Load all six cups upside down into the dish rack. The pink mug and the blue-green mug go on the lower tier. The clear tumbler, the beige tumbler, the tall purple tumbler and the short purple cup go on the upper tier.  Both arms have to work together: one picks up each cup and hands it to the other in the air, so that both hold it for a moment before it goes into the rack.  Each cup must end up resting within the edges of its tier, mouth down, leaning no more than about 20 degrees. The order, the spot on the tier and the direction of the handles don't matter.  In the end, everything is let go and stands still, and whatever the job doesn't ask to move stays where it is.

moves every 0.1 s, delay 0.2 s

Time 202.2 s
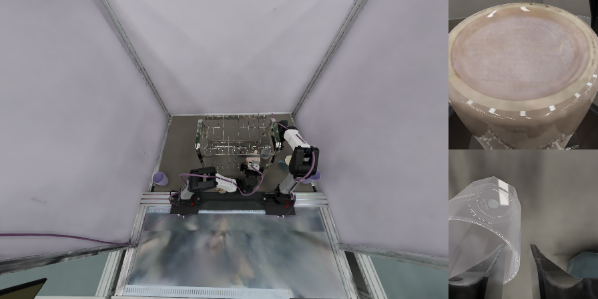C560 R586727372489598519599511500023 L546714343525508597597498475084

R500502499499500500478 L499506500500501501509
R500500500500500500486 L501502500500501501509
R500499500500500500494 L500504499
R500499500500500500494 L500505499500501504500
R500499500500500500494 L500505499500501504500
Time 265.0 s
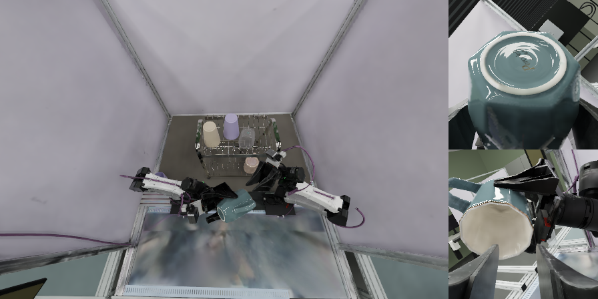C560 R530637285420449469445542572046 L512634264562441449511571431079

R501467520497502493519 L505556548475473513490
R491491518494499491514 L508559553476473514490
R490503515492498492505 L508560554476473514490
R494507507493497494500 L507560553476474514490
R497505503494498496500 L507562551477476514490
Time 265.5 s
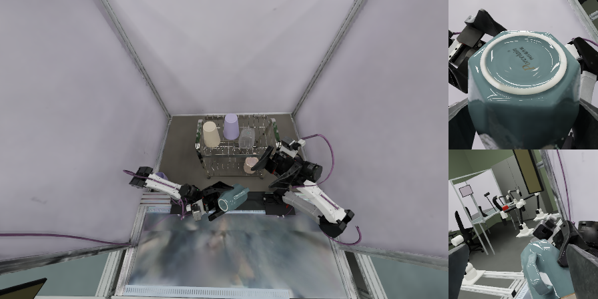C560 R533622290417452471450539577091 L512655278581444486522553418079

R497504504495499497500 L506562551478476514490
R497503505495499498500 L504560551478476513490
R497503505495499498500 L501554556479475511490
R497503505496500498500 L499549559479475508490
R497504505497500498500 L495542564480474505490
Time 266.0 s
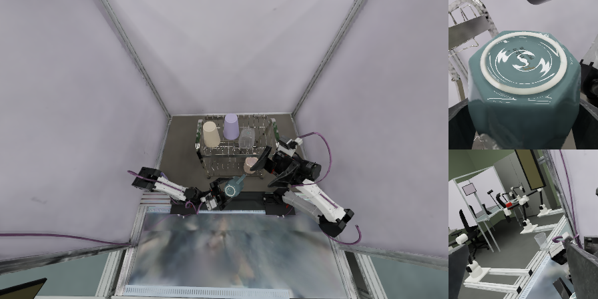C560 R533622290417452471449542575091 L515678296589463527540537416079

R497503504 L494537566481473503490
R497503504 L495534568481474501490
R498503503 L499530569482474498490
R499502502 L504532566480475497490
R499502500 L510533561478477496490
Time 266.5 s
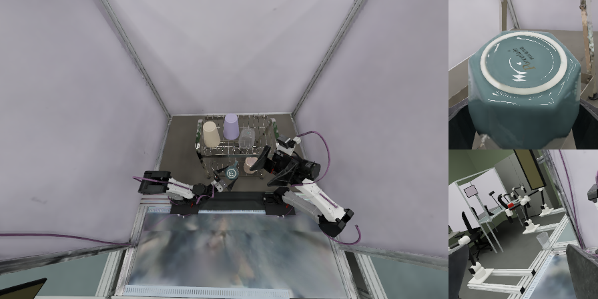C560 R533622291416453472450544574091 L512694324573481566569524432079

L510529544478482495490
L510528531477486497490
L509520516481491498490
L509513508485495500490
L506509503491498501490
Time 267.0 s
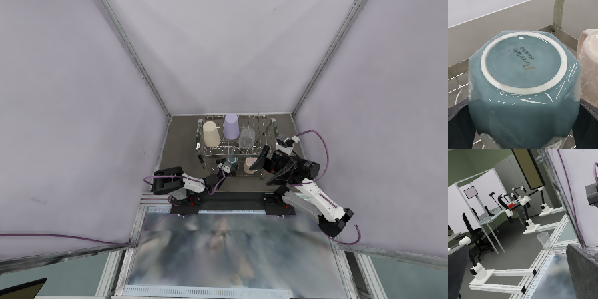C560 R532623291416454473451546574091 L514703342551497586586505450079

R501499498 L503505501495499501490
R501499499 L502501501
R501499499 L503498501
R501499499 L503496501
R502499499 L504495501
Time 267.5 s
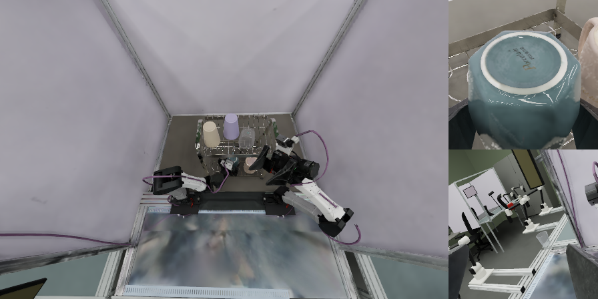C560 R532623291416454472451546574091 L515706342549504587587502451079

R501499499 L503495500
L503496500
L501497500
hold
hold
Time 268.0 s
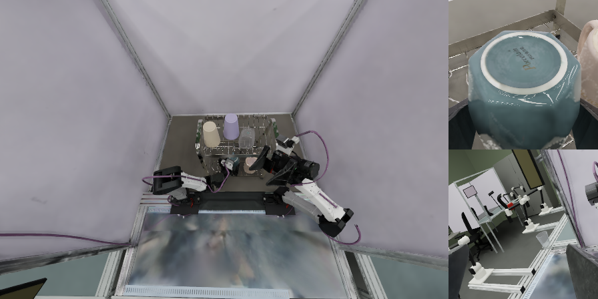C560 R532623291416454472451545574091 L515705343549504587587502451079

hold
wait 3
L502506499500501499490
L502511499500501498490
L502520498
L502529498
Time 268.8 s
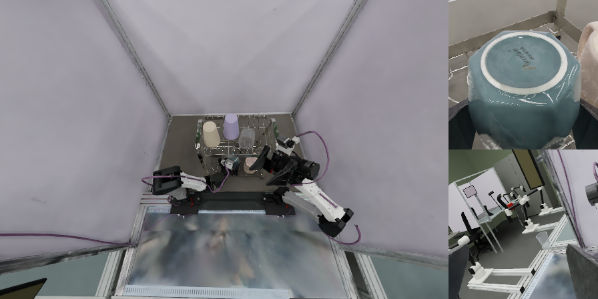C560 R532623291416453472450545574091 L515705343549503587587501451079

L499534497
L496534496
L494528496500501501490
L495522496
L494517497
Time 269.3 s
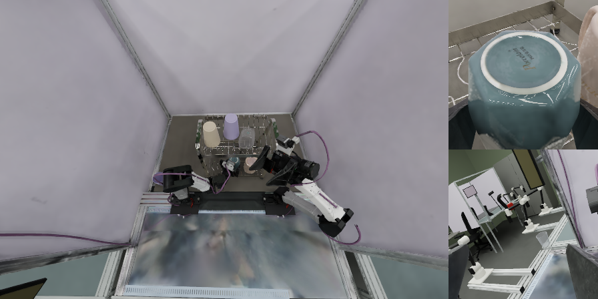C560 R532623291416453472450545574091 L517713343549504587587501451079

L493513497
L493512497
L493513496499501503490
L493514496499501504514
L493515496499501504514
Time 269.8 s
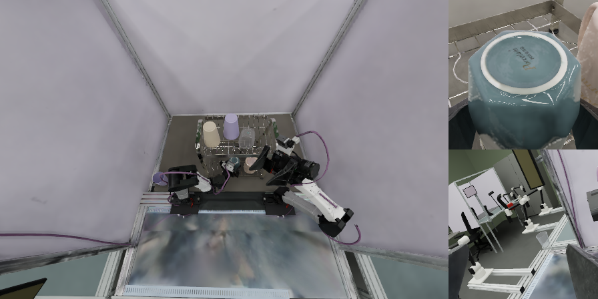C560 R532623291416453472450545574091 L517714343549502587587499451079

L494513497499501504513
L494515497499500505500
L495517498498500507500
L497515498499500507500
L498510499499500505500
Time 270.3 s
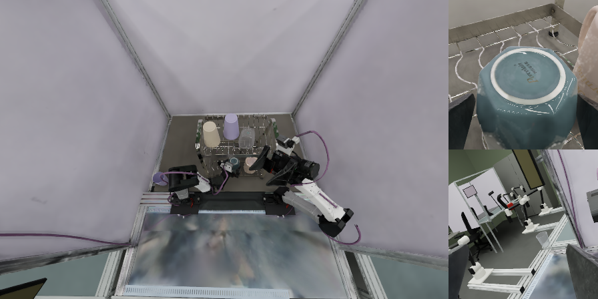C560 R532623291416453472450545574091 L516714343549501587587498451092

L489506488499499505500
L480503477499497505500
L473495462500497504500
L470482455501496501500
L475465451503497499500
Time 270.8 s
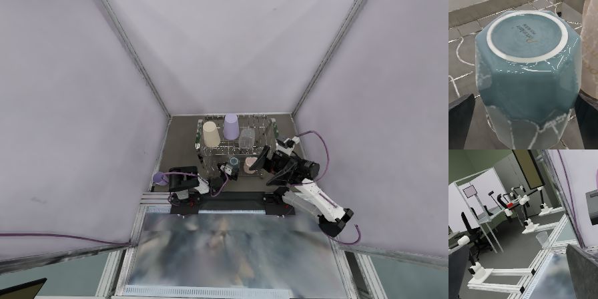C560 R532623291416453472450545574091 L512718336551506586586504449092

L478456450504498501500
L489442455505500502500
L497434462505501504500
L505423472506501504500
L508418476506502505500
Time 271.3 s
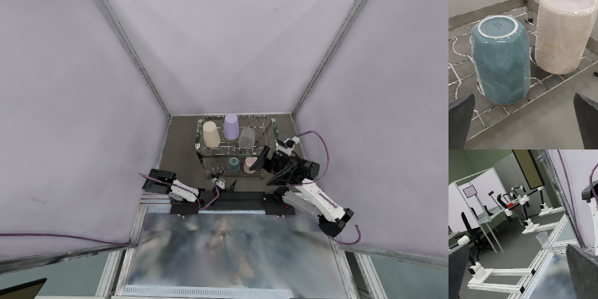C560 R532623291416453472450545574091 L509700314557499582582498443092

L504417482506502507500
L500416486506502508500
L494414493506501508500
L488414498506501508500
L480417508506499508500
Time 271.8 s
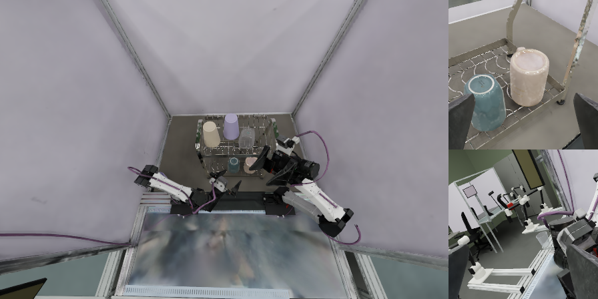C560 R532623291416453472450545574091 L513665306561494579579494439092

L474419515506498507500
L464426528505495507500
L457432539504492507500
L449443549503489506500
L445452552502488506500
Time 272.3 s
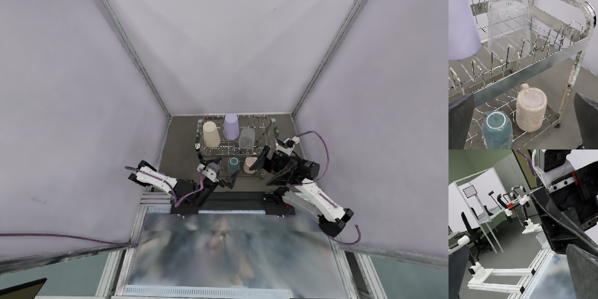C560 R532623291416453472450545574091 L505633311558492581581494442092

L441465552500487506500
L438473550499487505500
L435487545496486505500
L435498540494486504500
L438511531490487504460
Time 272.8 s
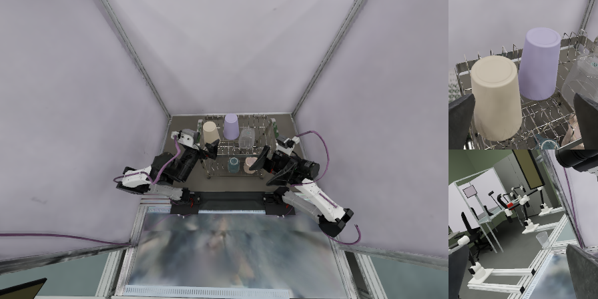C560 R532623291416453472450545574091 L481616334535493593593494464092

L443521524487488503460
L448533516483489503465
L454542511480490502492
L457552505476490501500
L458557500474489499500
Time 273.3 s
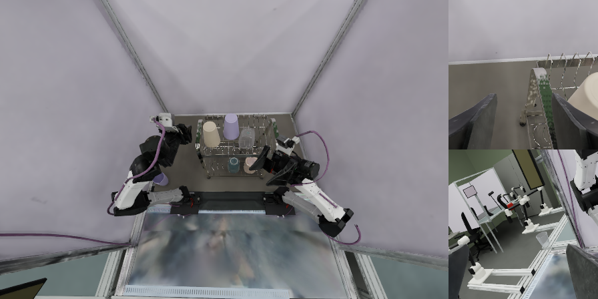C560 R532623291416453472450545574091 L455623348507507600600495493047

L460565494471489498500
L462572491469489497500
L464580488466490496500
L466582484465491495500
L467580481465492493500
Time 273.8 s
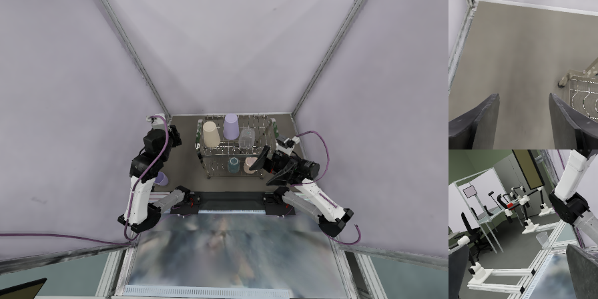C560 R532623291416453472450545574091 L435646349484540590598497519047

L468578479465493493500
L467578477465494493500
L466576475465495492500
L465574471467495491500
L463571468468495490500
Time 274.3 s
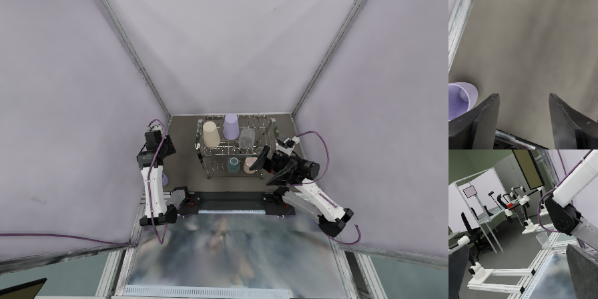C560 R532623291416453472450545574091 L418677342474577559592500540047

L463568465470496490500
L464563463471497489500
L471551467476498490500
L478540473481499491500
L488521484490502496500
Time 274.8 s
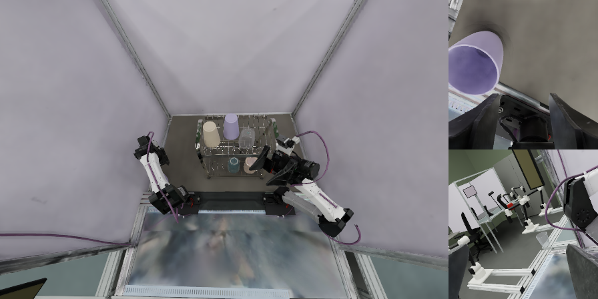C560 R532623291416453472450545574091 L403704329483597518585505553047

L494508493496503499500
L497500497500504501500
L498498498500503501500
L499498498
L500499498
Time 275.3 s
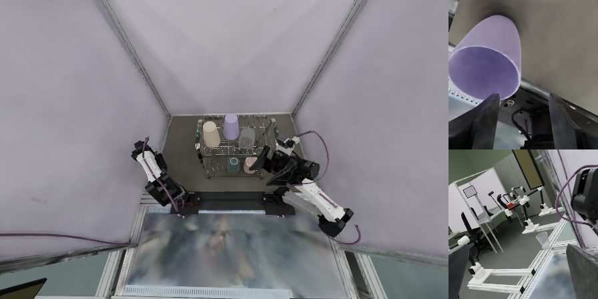C560 R532623291416453472450545574091 L400710326488599510585505553047

L500499498
L500499498
L501499498
L501499498
L501499498
